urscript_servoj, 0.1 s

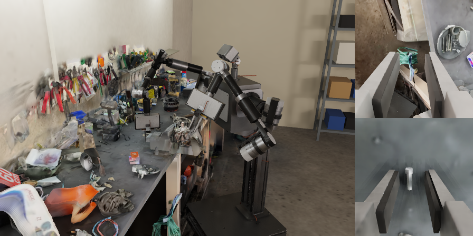R joints 18 89 -29 -68 119 72 -23, 512 -122 12, -1 0 -100, 99 -16 -1, 19. L joints -11 43 -40 -100 93 -117 87, 444 428 286, 43 -7 -90, 60 -72 34, 18. Camera 948 1616 805, -32 -88 -34, -94 34 0
servoj([0.3079, 1.5452, -0.5013, -1.1854, 2.0688, 1.2621, -0.4083]) # right
rq_move(194) # right
servoj([-0.1848, 0.7437, -0.7008, -1.7525, 1.6211, -2.0436, 1.5189]) # left
rq_move(198) # left

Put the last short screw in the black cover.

servoj([0.3062, 1.5459, -0.5017, -1.1849, 2.0655, 1.2601, -0.3996]) # right
rq_move(255) # right
servoj([-0.1792, 0.7436, -0.7011, -1.7562, 1.6214, -2.0386, 1.5142]) # left
rq_move(201) # left
